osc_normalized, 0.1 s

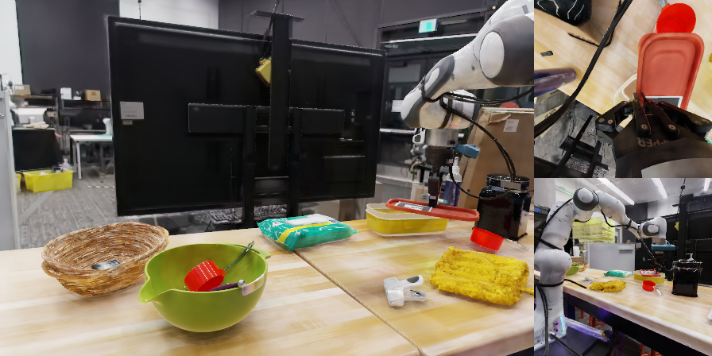R 500 -391 80, 0 0 -100, -38 92 0, 11. Camera -31 618 318, 79 -58 -17, -59 -81 3

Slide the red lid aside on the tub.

[0.000, 0.000, 0.036, 0.001, 0.000, -0.006, 0.99]
